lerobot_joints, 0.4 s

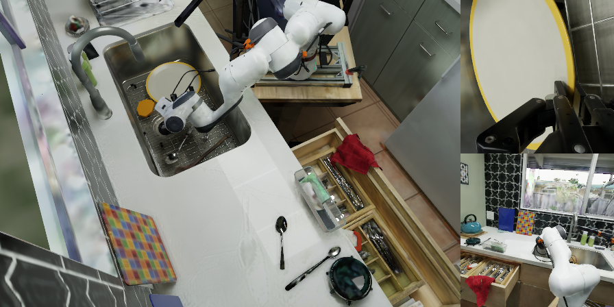R joints -25 64 -39 -89 -8 121 31, 190 -594 53, -74 -13 -66, 65 12 -75, 14. Camera 1115 -334 1382, -45 0 -89, -1 100 0
{"j1.pos": -25.4, "j2.pos": 64.3, "j3.pos": -39.1, "j4.pos": -88.6, "j5.pos": -8.2, "j6.pos": 121.0, "j7.pos": 31.2, "grip.pos": 15}

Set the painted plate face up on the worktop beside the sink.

{"j1.pos": -23.2, "j2.pos": 62.0, "j3.pos": -41.2, "j4.pos": -89.4, "j5.pos": -9.6, "j6.pos": 118.0, "j7.pos": 30.7, "grip.pos": 0}
